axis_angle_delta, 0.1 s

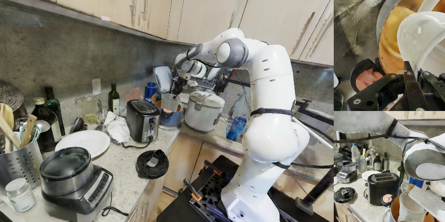R 660 -282 184, 16 15 -98, -20 97 12, 7. Camera 31 523 523, 59 -69 -42, -70 -69 16

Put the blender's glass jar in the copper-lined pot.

position: -0.3 0.4 -0.5; rotation: 0.54 -0.28 0.79 0.8; gripper: 3.4
